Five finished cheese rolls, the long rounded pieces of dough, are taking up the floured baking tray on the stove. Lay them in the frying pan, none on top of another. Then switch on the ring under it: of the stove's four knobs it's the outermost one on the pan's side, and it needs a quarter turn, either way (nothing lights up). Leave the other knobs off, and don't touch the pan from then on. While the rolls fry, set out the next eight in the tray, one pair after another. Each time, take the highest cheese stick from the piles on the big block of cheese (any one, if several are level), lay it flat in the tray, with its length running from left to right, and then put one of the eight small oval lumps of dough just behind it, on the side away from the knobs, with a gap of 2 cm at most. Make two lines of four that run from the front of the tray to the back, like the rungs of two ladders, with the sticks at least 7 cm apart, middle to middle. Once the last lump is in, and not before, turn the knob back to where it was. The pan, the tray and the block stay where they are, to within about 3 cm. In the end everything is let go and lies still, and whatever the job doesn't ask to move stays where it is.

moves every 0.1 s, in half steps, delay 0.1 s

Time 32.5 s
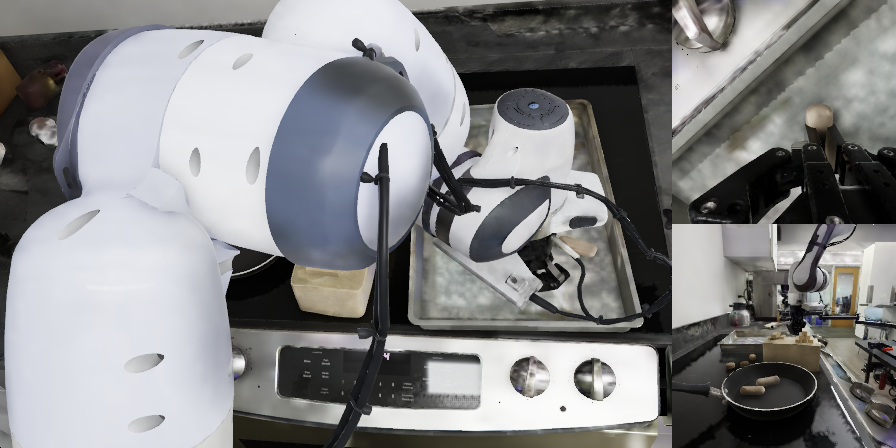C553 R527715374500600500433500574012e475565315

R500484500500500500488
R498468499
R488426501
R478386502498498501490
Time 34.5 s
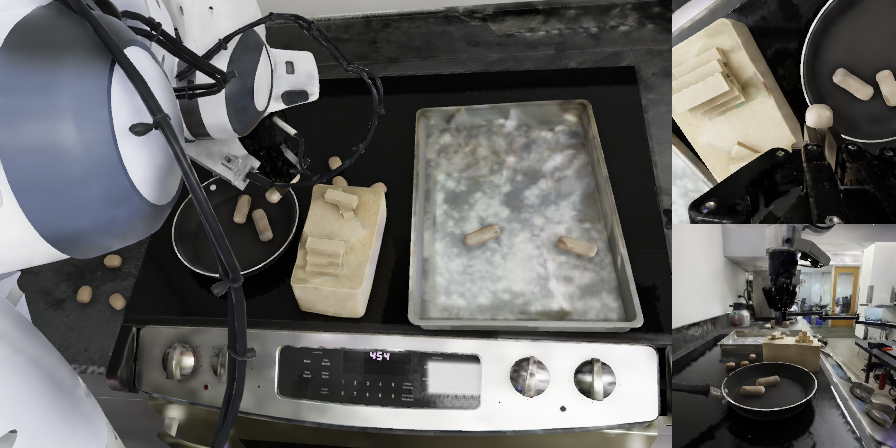C553 R442681404497600503422496563012e445550305

R372560547492490494490
R384572546494490493490
R413580538494492493490
R433584535496494493490
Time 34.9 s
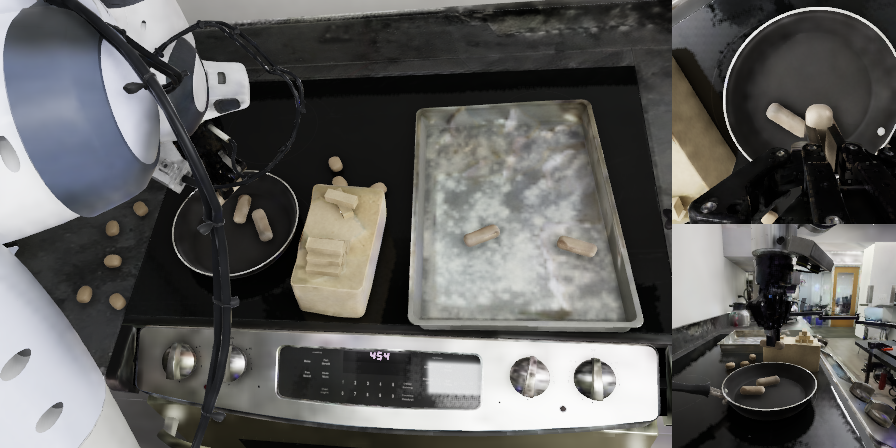C553 R421691410497600501420497559012e438558313

R458586530498494494490
R472588526500494494490
R487580522500494494490
R495572520500496494490
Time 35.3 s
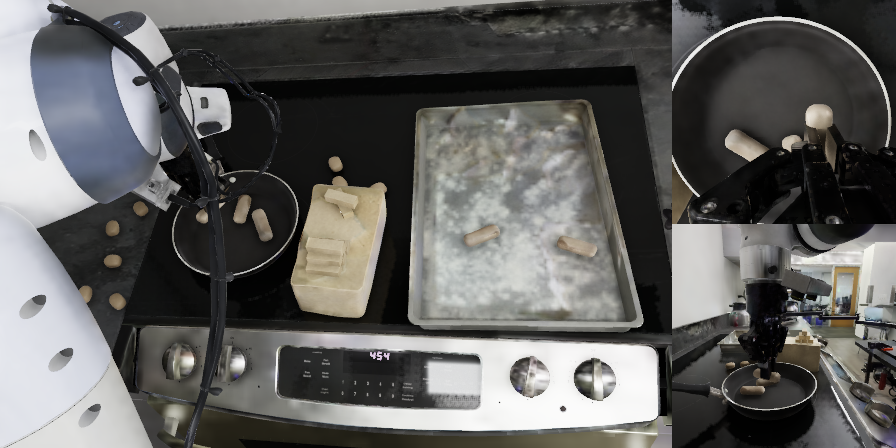C553 R414705413498600499419498558012e434567321

R501552518500496494490
R505538517500496494490
R504522514501496496490
R505514511501496496490
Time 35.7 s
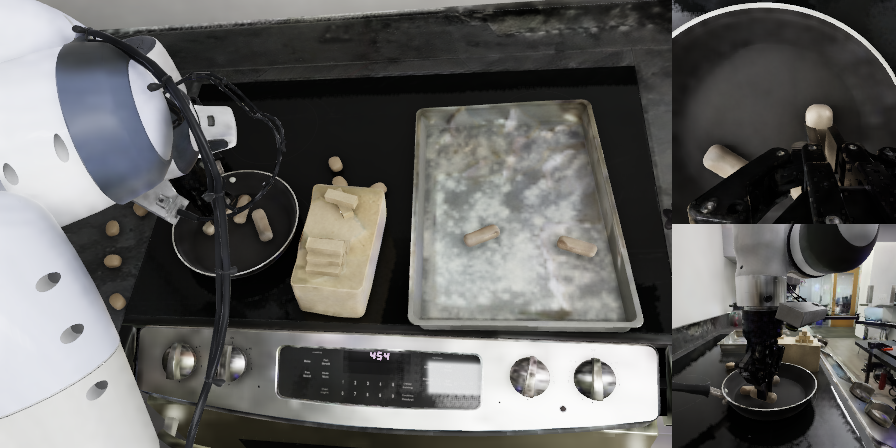C553 R413712414498600499418499558012e433572325

R506504500501496496490
R507498494501496496490
R506496492501496496490
R506494492501496496490
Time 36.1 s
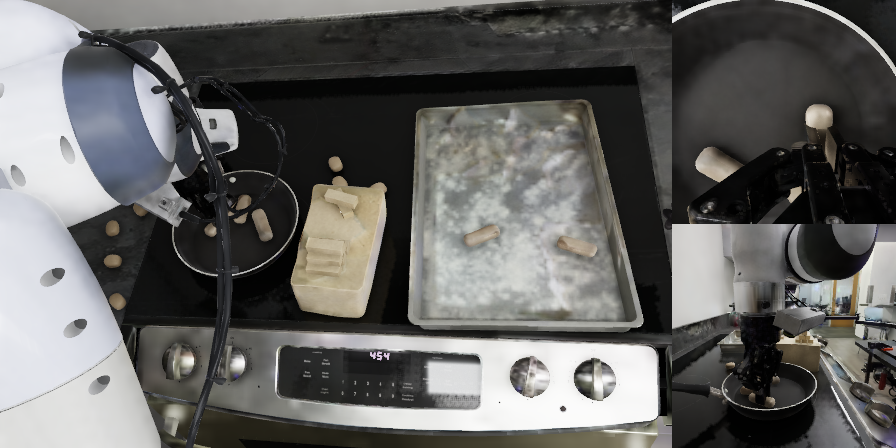C553 R413714415498600499418499558012e432574326

R506494492501496496490
R506494492501496496490
R508494492501496496490
R506494492
R506494490
R504494491
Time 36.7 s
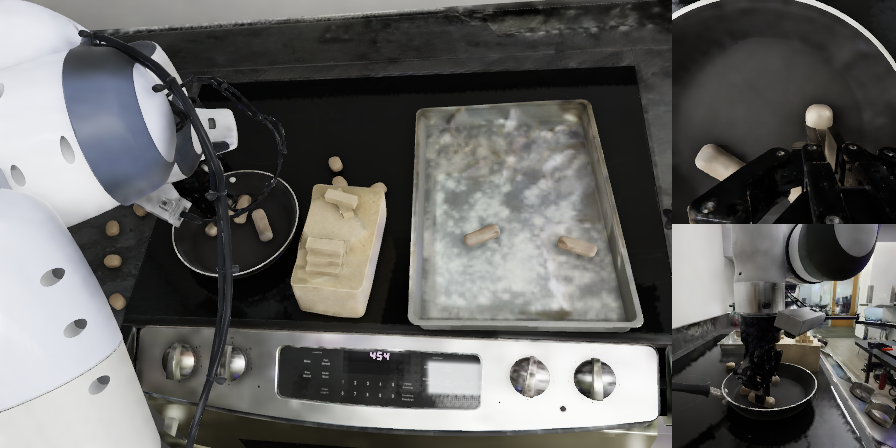C553 R413714415499600500418499557012e432574326

R504494491
R504492493
R503494495
R504494499
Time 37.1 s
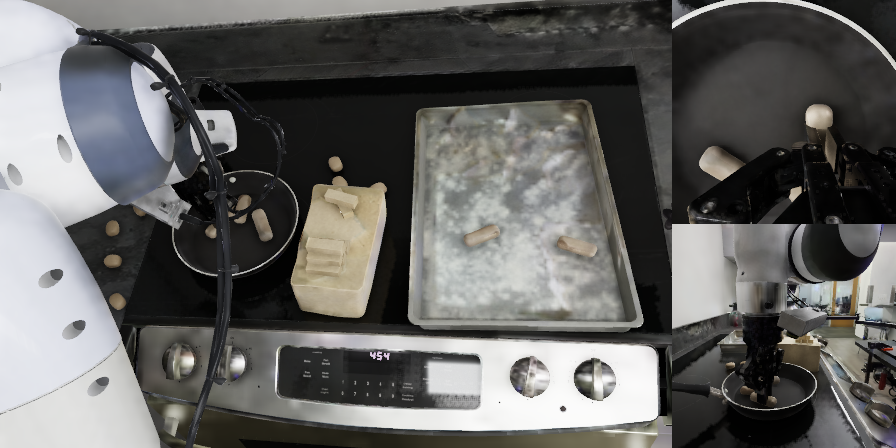C553 R413714414500600500417500556012e432573326

R502496501
hold
hold
hold
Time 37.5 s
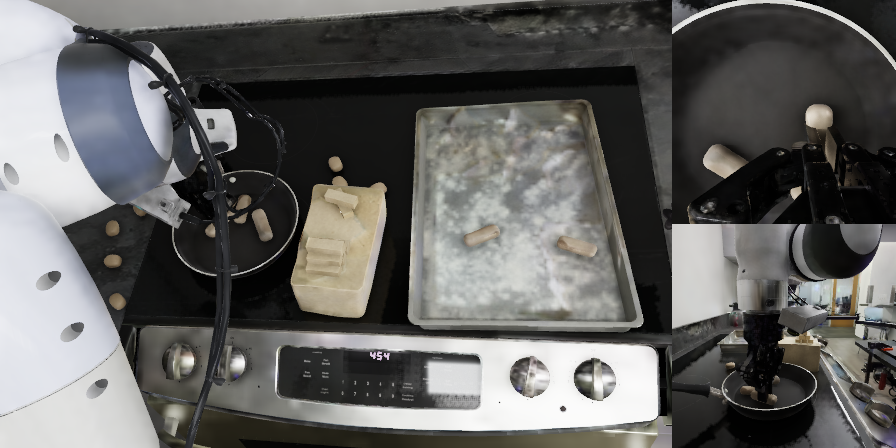C553 R414713414500600500417500556012e433572326

hold
R500502500500500500514
R500502500500500500513
R500484500500500500513
R500468500500500500505
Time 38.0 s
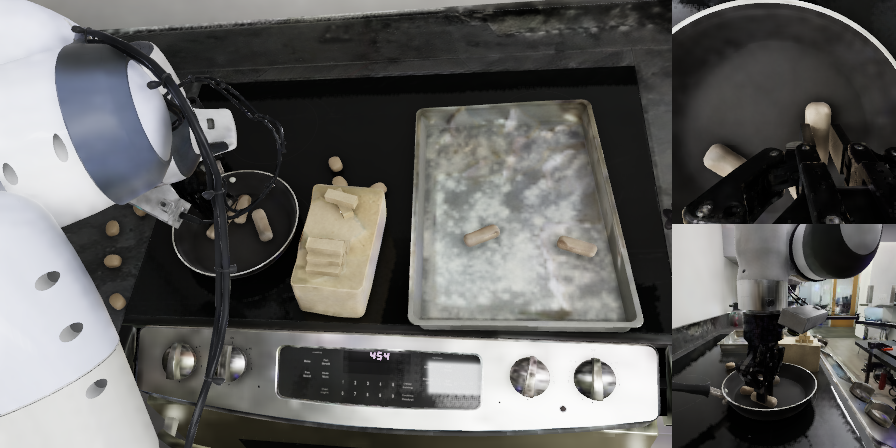C553 R414713414500600500417500556025e433572325

R514426498500504500522
R527392493498508499522
R567372480496512499520
R599364469496516499511
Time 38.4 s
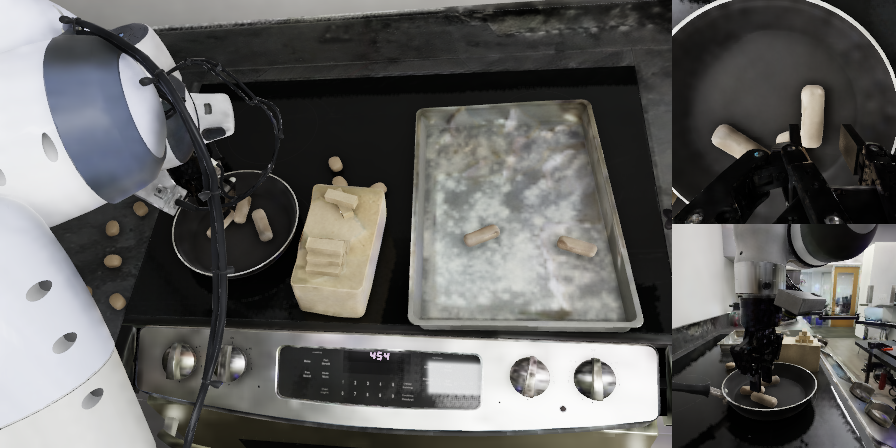C553 R416704416500600501419499558040e434568322

R632384458496522501500
R652406451495524503500
R662434446495526505500
R663450446495526505500
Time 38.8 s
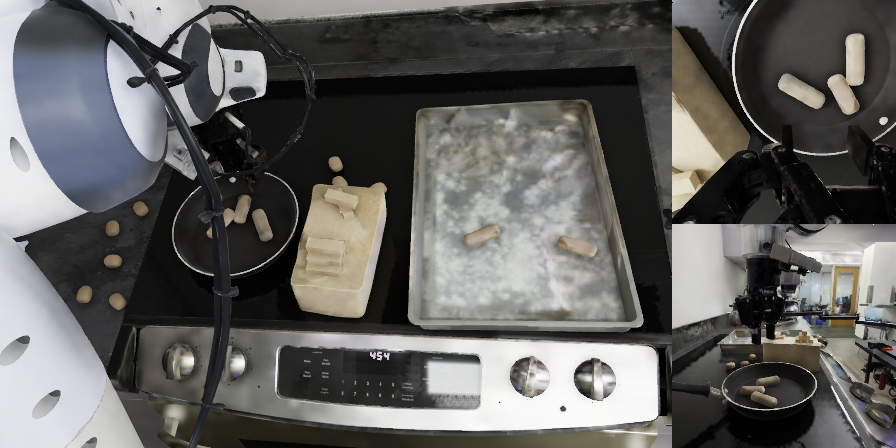C553 R436687413502600502426501567047e440557313

R662466448496524507500
R659472451496524507500
R658482455498524507500
R657486460498526507500
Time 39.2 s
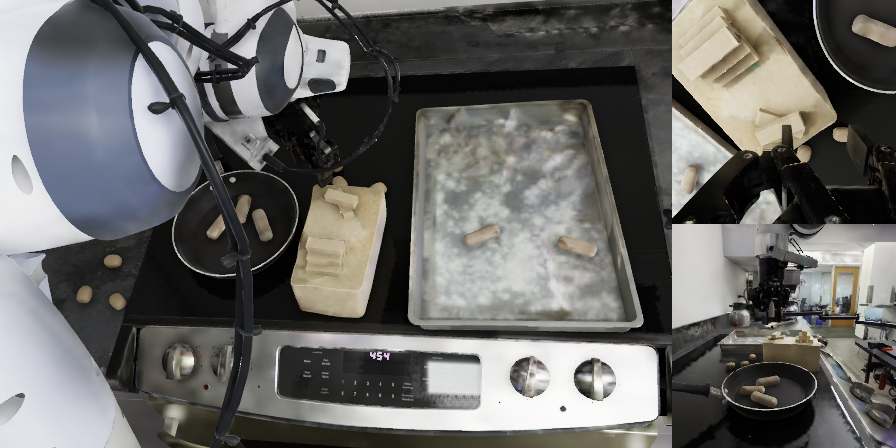C553 R467681406504600501440502580047e449552307

R656498462498524509500
R655508467498524509500
R651526470498522509500
R648544475500520508500
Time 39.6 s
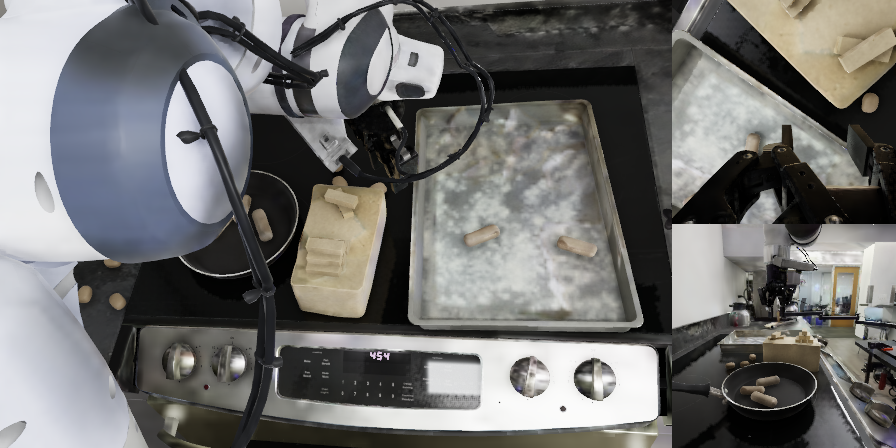C553 R493681400503600500453501588047e456552307

R626566485500516508500
R608582500502514506500
R582594513501510504500
R562600521503506503500
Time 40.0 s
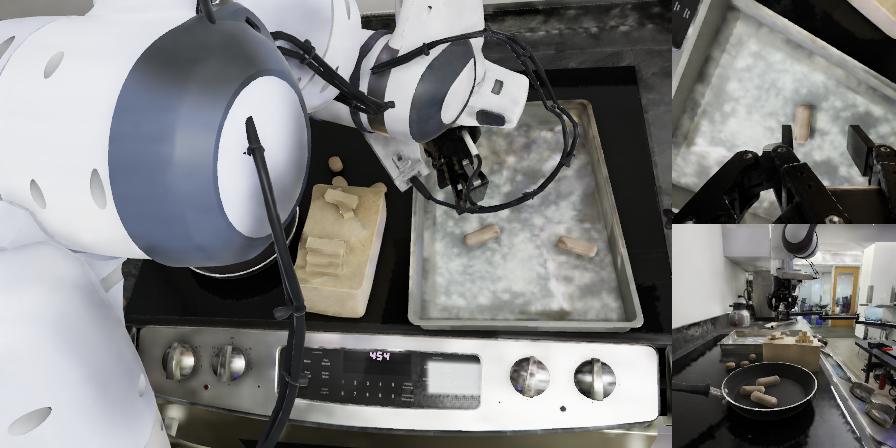C553 R511689393502600499464502593047e462555310

R543606530503504503500
R532612533503504503500
R523598537
R515584540503498505500
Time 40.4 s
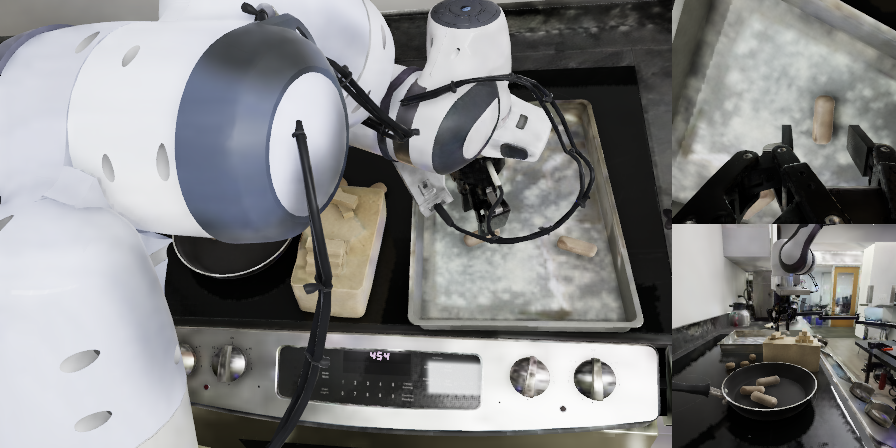C553 R516703393502600498468503595047e465563317

R510560537505498505500
R507542533506496507500
R505524526506496507500
R503512518506496507500
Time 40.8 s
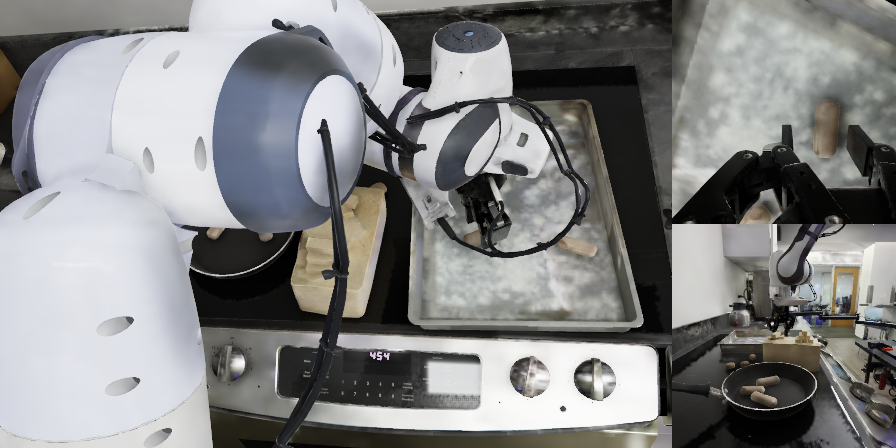C553 R517709394502600497469503595047e466567321

R502508516505496505500
R502508516505496505500
R500508516505496505500
R500510516504496507500
R500510515504496507500
R500510515504496507500
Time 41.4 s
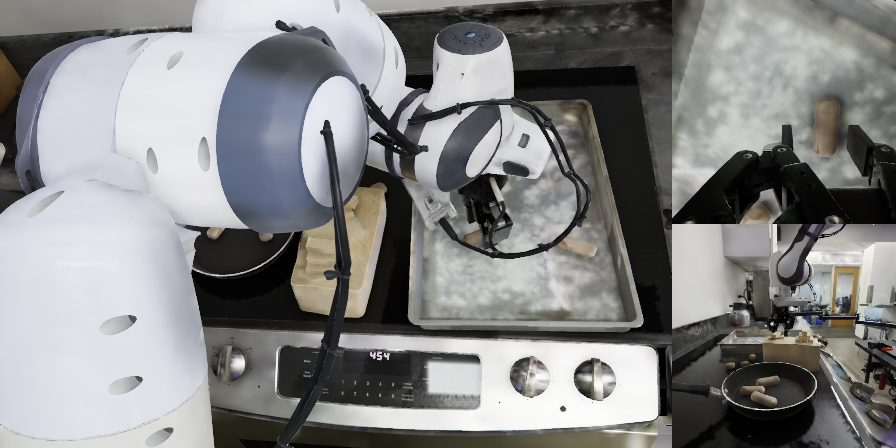C553 R517709394502600498469503595047e466568321

R502508514503496505500
R504508514
R503508510
R500506506
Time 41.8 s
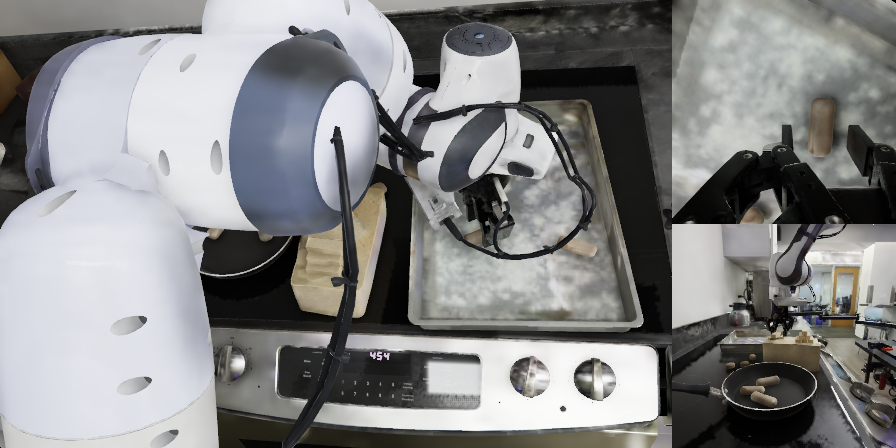C553 R517710396500600500467500594047e468568321

R499504502
hold
hold
hold
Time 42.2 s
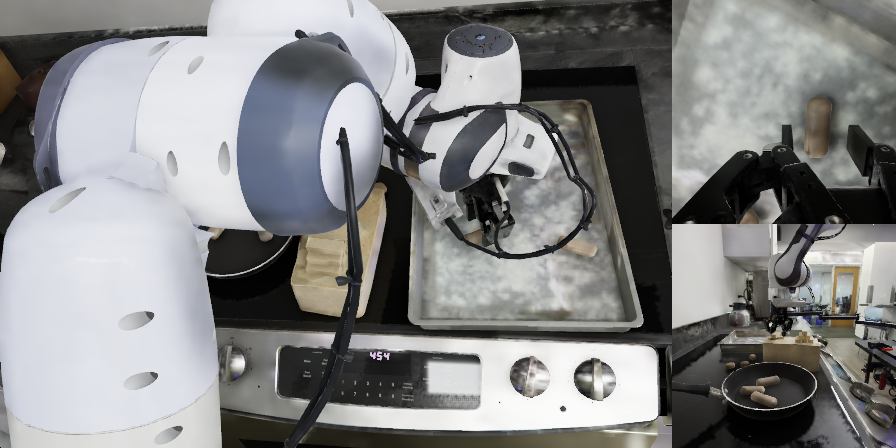C553 R517711396500600500467500594047e468569322

R499496498
R499496498
R499496498
R499498496
R499498496
R499498496
R499498496
R499498496
R499498496
R499498496
R499498496
R498512501
R499524502500504500500
R499530502
R499534504
R500530506
R501522510
R502516514
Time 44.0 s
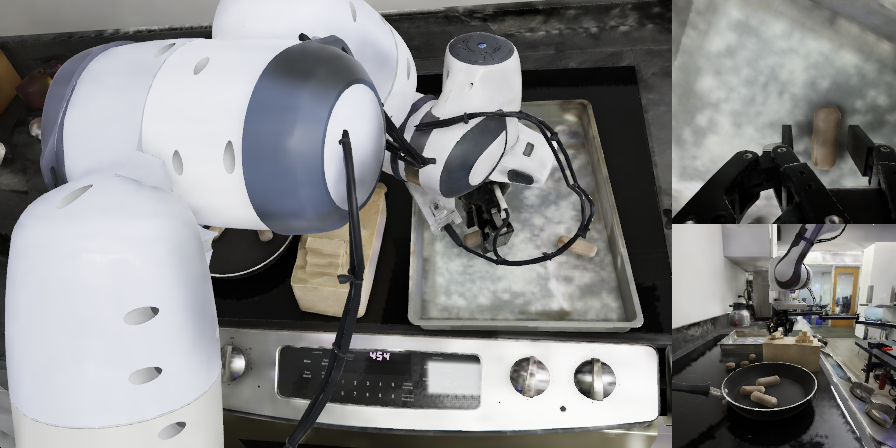C553 R517714395499600498468501595047e468570323

R503512518
R503512518503502497460
R503512518503502497460
R504512514503502497460
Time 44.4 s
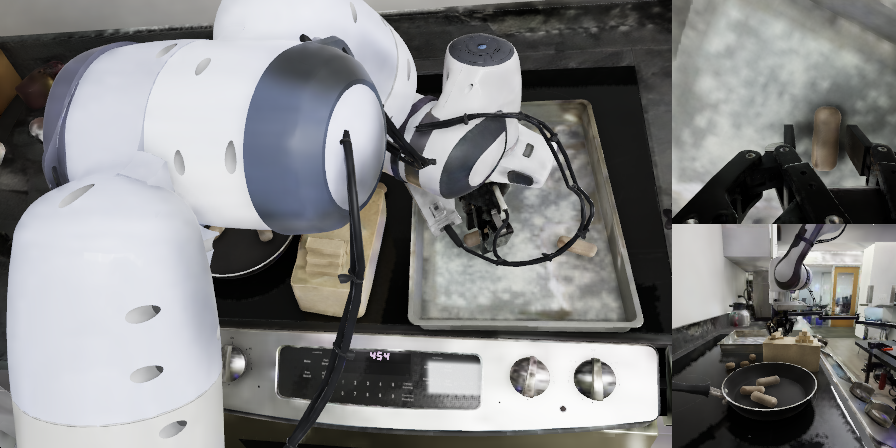C553 R517714396499600499468501595035e468571323

R503510510501502498465
R502504506501502498475
R501502504502502499484
R501500502500502500485
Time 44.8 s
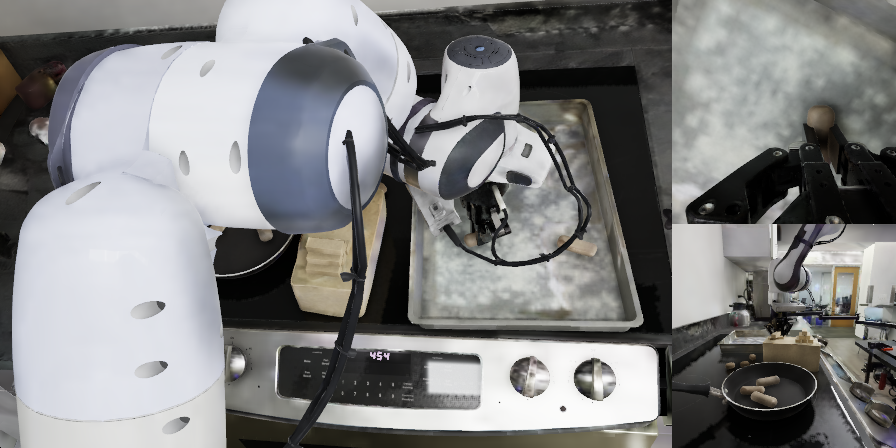C553 R517715397500600500468500595015e468572324

R500500500500502500485
R500482500500500500485
R499466498
R489420499500492500490
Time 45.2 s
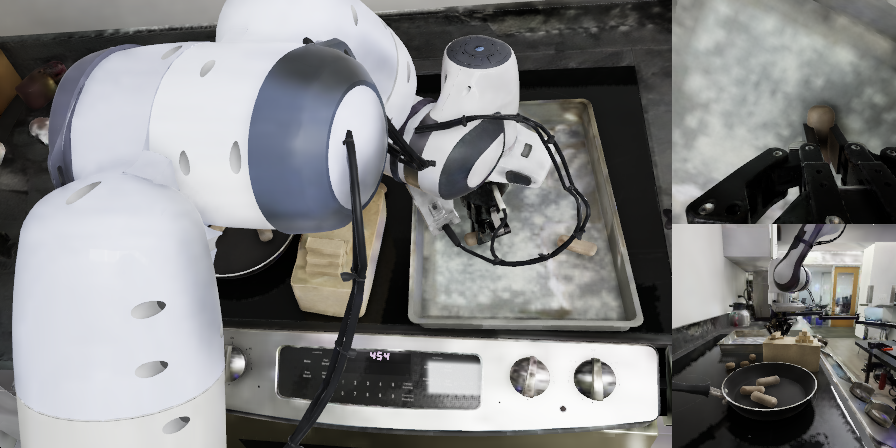C553 R517715397500600500469500595015e468571323

R478378496500486500490
R441342489498476501490
R407326479494466502490
R367342467492458502490
